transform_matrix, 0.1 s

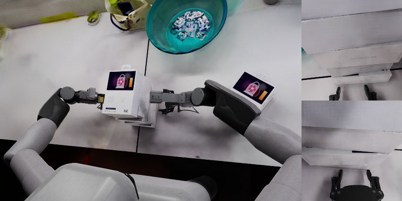R 372 123 25, 8 80 -60, 99 -2 12, 65. L 373 294 25, 4 -83 -56, -99 2 -10, 66. Camera 152 -202 896, 23 39 -89, 10 -92 -38
right matrix: -0.083 0.993 0.084 0.372 0.606 -0.017 0.796 0.123 0.791 0.117 -0.600 0.025; gripper: 0.065
left matrix: -0.094 -0.995 0.035 0.373 -0.558 0.023 -0.830 0.294 0.825 -0.097 -0.557 0.025; gripper: 0.066

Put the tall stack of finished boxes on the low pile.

right matrix: -0.111 0.986 0.127 0.370 0.609 -0.034 0.793 0.122 0.785 0.166 -0.596 0.023; gripper: 0.064
left matrix: -0.142 -0.989 0.050 0.375 -0.554 0.038 -0.832 0.292 0.820 -0.146 -0.553 0.023
